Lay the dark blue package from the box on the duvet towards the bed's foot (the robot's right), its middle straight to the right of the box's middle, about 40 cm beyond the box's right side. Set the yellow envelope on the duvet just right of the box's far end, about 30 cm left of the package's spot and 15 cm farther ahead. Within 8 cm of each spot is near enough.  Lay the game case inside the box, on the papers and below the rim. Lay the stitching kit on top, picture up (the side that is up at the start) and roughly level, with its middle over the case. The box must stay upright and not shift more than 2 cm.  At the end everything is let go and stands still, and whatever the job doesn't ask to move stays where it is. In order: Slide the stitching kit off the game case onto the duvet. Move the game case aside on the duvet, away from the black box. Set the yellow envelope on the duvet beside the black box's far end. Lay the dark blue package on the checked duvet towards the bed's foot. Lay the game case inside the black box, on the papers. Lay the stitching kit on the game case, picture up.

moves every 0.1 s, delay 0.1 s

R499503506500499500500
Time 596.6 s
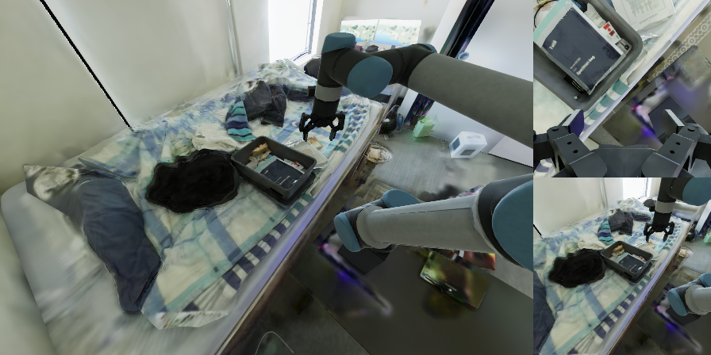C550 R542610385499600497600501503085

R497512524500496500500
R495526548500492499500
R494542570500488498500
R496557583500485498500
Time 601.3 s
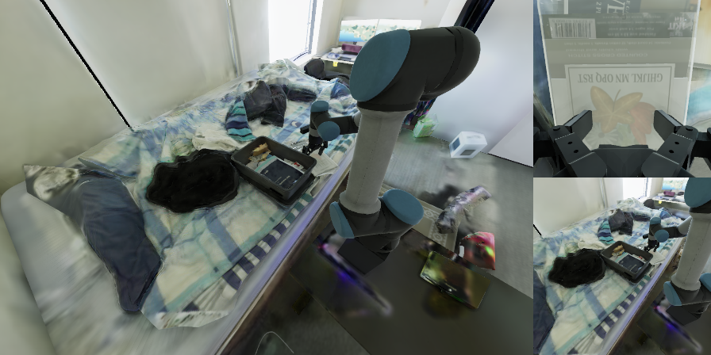C550 R558679436507600497590495544070

R509500489
R508500491
R507499491
R508499490
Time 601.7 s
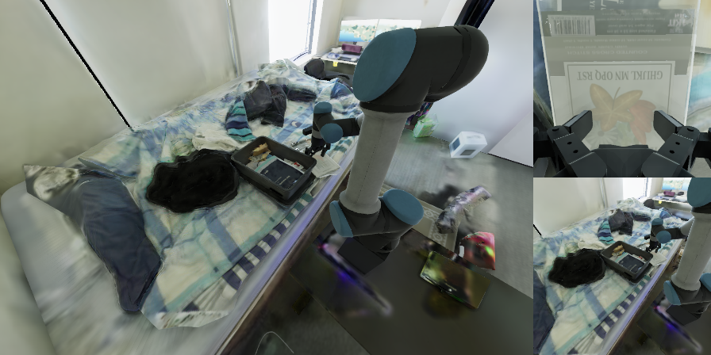C550 R560679433507600497590495544070

R507499491
R506500493
R506500493
R507500492
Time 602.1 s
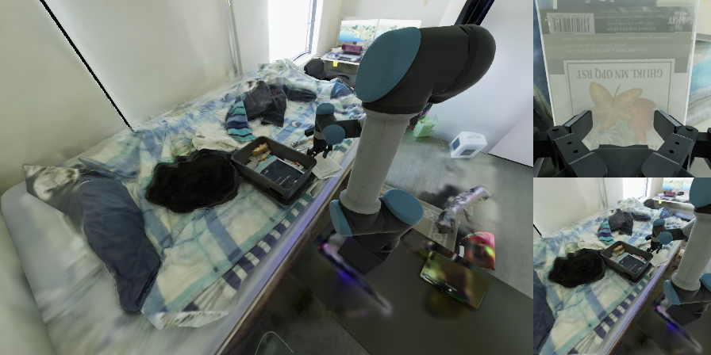C550 R563679430507600497590495544070

R505499494
R502499497
R501500498
R496486504
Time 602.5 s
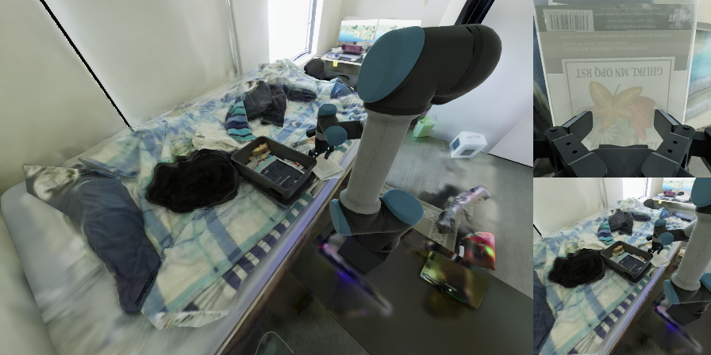C550 R564679429507600497590495544070

R492472509501501499500
R481463523502503498500
R474466533502504498500
R469468540502504498500
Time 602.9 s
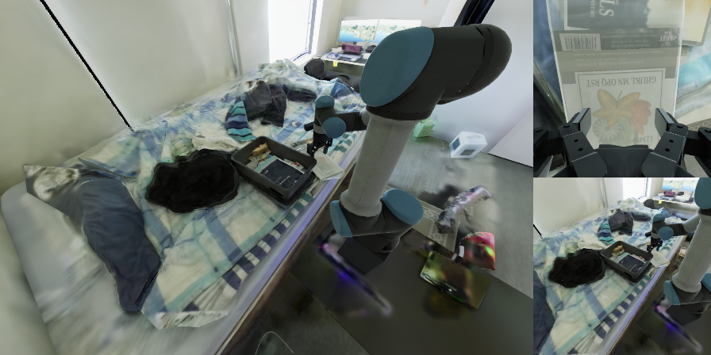C550 R560670434508600498591493542070

R469470539502504498500
R480481524502503498500
R491493510
R499501500
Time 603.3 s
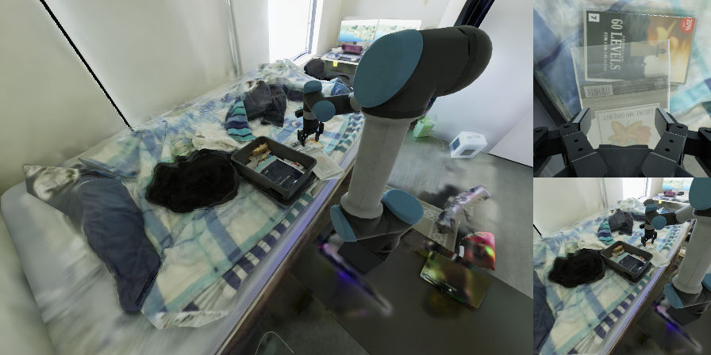C550 R551661445511599500592490537070

R499502500
R500500500
hold
hold
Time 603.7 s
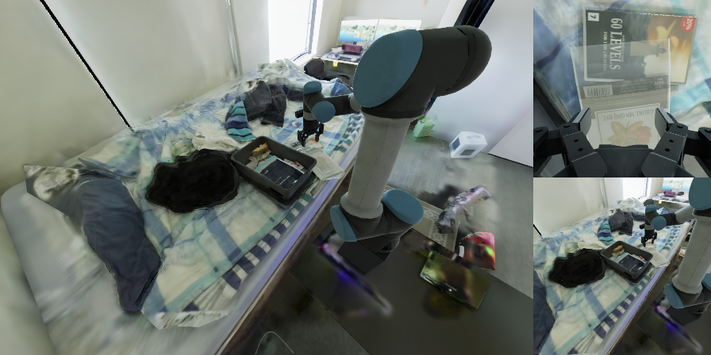C550 R551662445511599500592490537070

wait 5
R492507511501502500500
R476525533503505498500
R460544550504508498500
R462544544504507498500
R479526522502504499500
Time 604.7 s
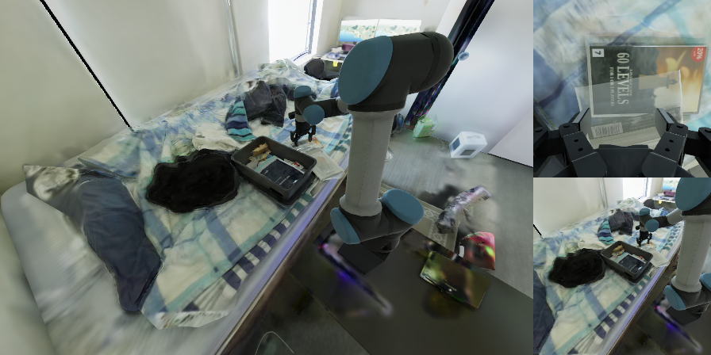C550 R542671457513599503594487531070

R494508505
hold
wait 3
R499506499
R500511499
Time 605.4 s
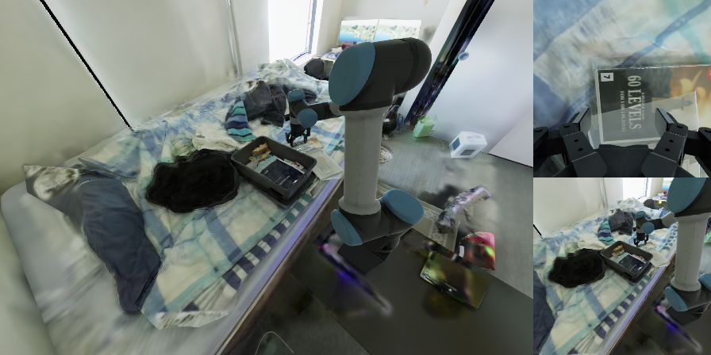C550 R539675461513599504595486529070

R500515499
R500516499
R500515499
R501515498
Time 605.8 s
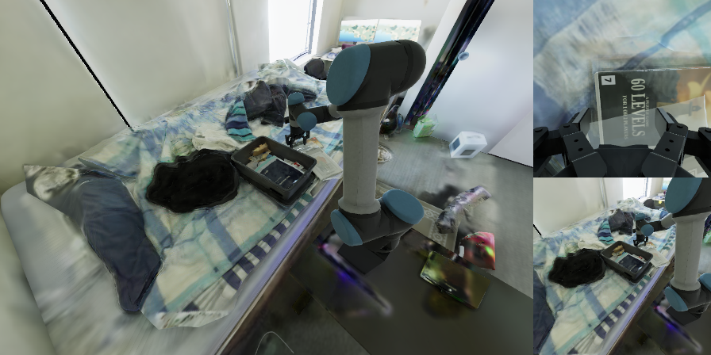C550 R538679461513599504595486529070

R501514498
R501513498
R501508498
R501505497
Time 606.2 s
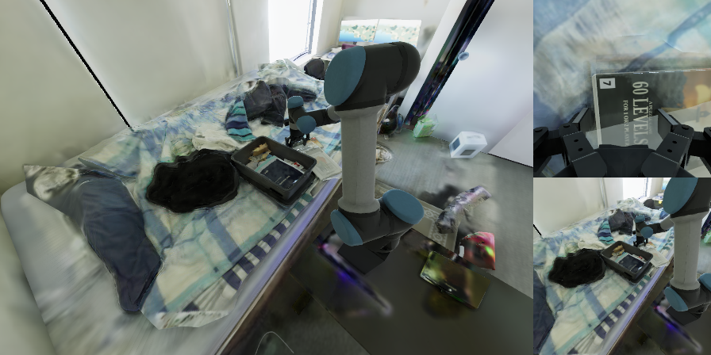C550 R538683461513599504595486529070

R506503500498504499500
R511503504498509499500
R515502507499512499500
R513502506500510499500
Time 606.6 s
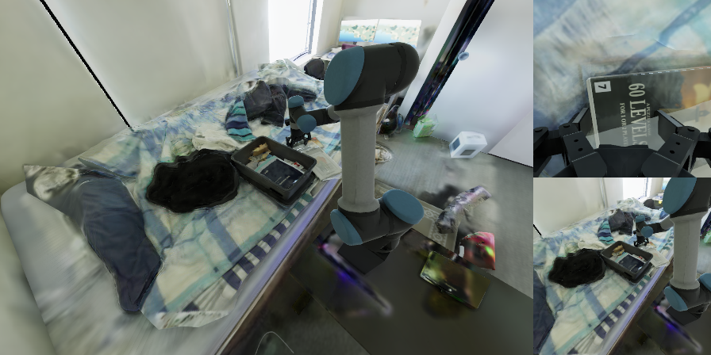C550 R541684462514599502596485522070

R513502506499511499500
R513502507499513499500
R515502508499515499500
R514502508500514498500
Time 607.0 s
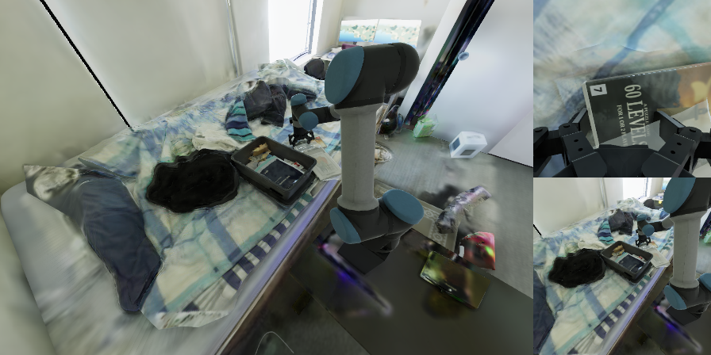C550 R545683465516599500598484508070

R515502508500514498500
R515502509500514498500
R517504511500515498500
R511502506499509499500
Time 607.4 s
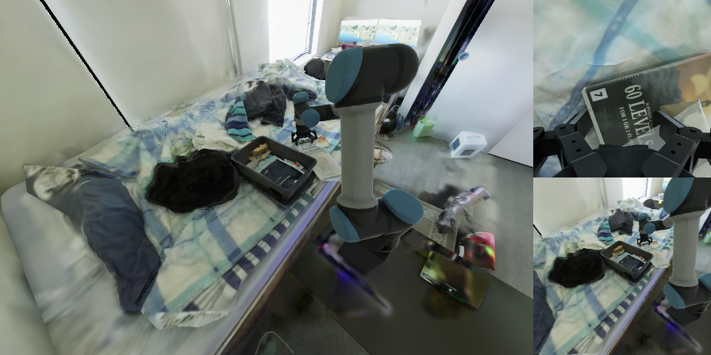C550 R549683468517598498598482491070

R513502506499511499500
R516502508500514498500
R512502505500510498500
R513502505500510498500
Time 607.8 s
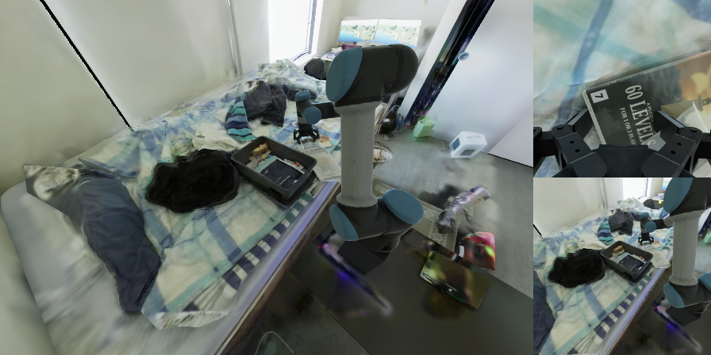C550 R553683471518598495596481478070

R515501505500511499500
R518501506501514499500
R513502504500510499500
R513502504500510499500
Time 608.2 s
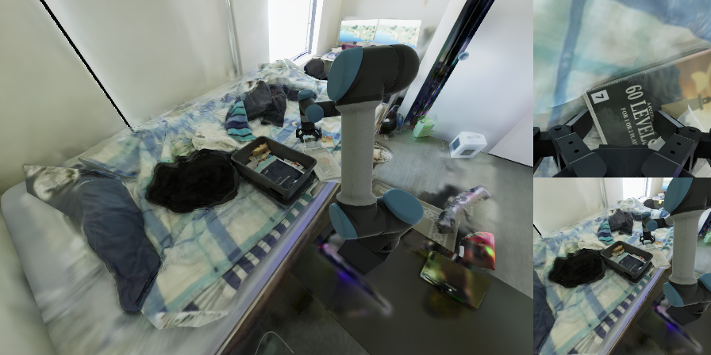C550 R557683473519598494591480464070

R515501503500511499500
R519501504501514499500
R514501502500510499500
R514500502501510499500
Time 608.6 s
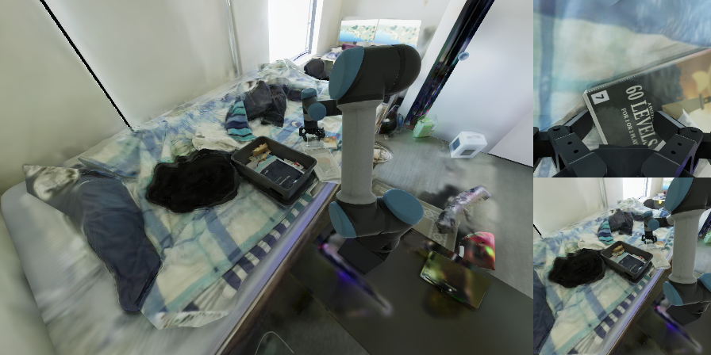C550 R562682474519598492585480452070

R515500501501511499500
R519500502501514499500
R514500500500510500500
R514500500500510500500
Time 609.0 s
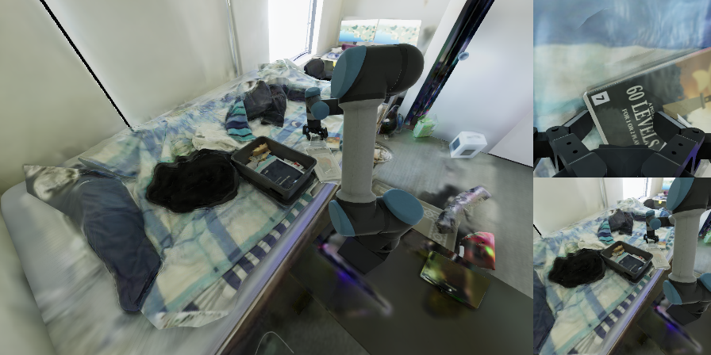C550 R567682475519598491578480440070

R515500499501511500500
R519499499501514499500
R514499499501510499500
R514498498500510499500
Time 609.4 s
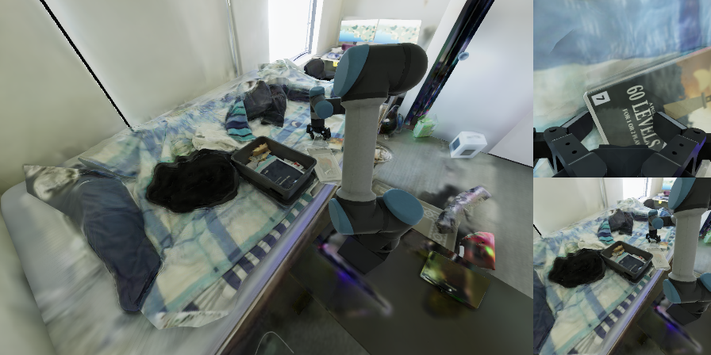C550 R572682476518598490569480430070

R515498497501511499500
R518498496501514499500
R513498497501510499500
R513498497501510500500
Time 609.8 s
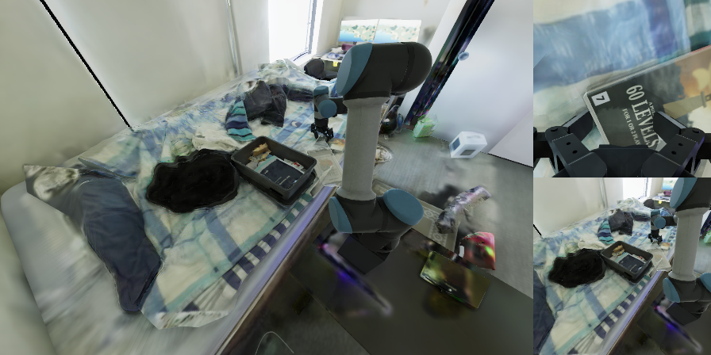C550 R577681475517598488556480420070

R515498495501511500500
R518498494501514499500
R513499495501510499500
R513499494501510499500
